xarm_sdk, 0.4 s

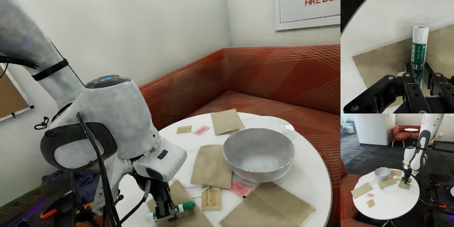R 414 -120 21, 0 0 -100, 38 92 0, 17. Camera 372 -430 423, 33 83 -45, 83 -48 -29
arm.set_servo_cartesian([414.1, -119.6, 21.1, 179.9, 0.1, 157.6])
arm.set_gripper_position(171)

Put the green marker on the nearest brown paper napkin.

arm.set_servo_cartesian([417.1, -122.4, 17.1, 180.0, 0.0, 157.6])
arm.set_gripper_position(3)
